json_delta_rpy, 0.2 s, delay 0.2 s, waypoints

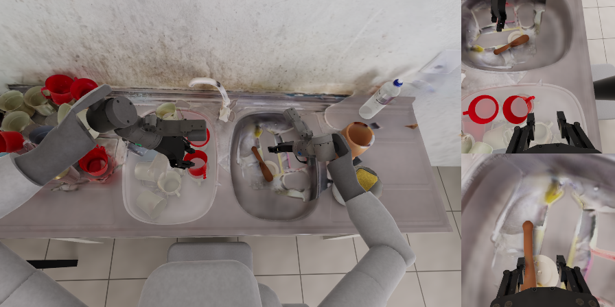R 538 -250 123, 37 35 -86, 41 -89 -19, 43. L 392 58 372, -1 -55 -84, -100 -1 2, 32. Camera 135 2 1046, 37 -7 -93, -1 -100 8

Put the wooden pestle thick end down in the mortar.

{"right": {"position": {"x": -4.9, "y": 30.9, "z": -28.4}, "rotation": {"roll": 0.6, "pitch": 3.4, "yaw": -0.4}}, "left": {"position": {"x": 0.3, "y": -0.5, "z": -0.3}, "rotation": {"roll": 0.2, "pitch": -0.1, "yaw": 0.5}, "grip": 0.45}}
